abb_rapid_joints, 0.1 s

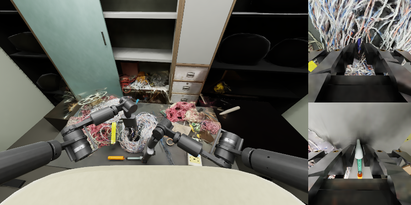R joints -51 107 34 -54 32 76 145, 386 73 21, 1 28 -96, -100 2 0, 18. L joints -135 -103 144 -45 -29 84 -43, 572 172 47, 0 -1 -100, -7 -100 1, 22. Torso joints 185. Base. Camera 115 -1 800, 73 0 -68, 0 -100 0
T_ROB_R: MoveAbsJ [-51.5,106.9,33.5,-54.3,32.1,76.4,144.9], vmax, fine, tool0;
T_ROB_R: g_MoveTo 17.6;
T_ROB_L: MoveAbsJ [-134.8,-103.2,144.3,-45.1,-29.0,83.9,-42.6], vmax, fine, tool0;
T_ROB_L: g_MoveTo 21.9;
Set_torso [185.0];
Set_base [0.0,0.0,0.0];

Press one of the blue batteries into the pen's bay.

T_ROB_R: g_MoveTo 0.0;
T_ROB_L: MoveAbsJ [-134.8,-103.5,144.3,-44.1,-28.9,83.1,-42.3], vmax, fine, tool0;
T_ROB_L: g_MoveTo 23.6;
Set_base [-0.1,0.1,0.0];
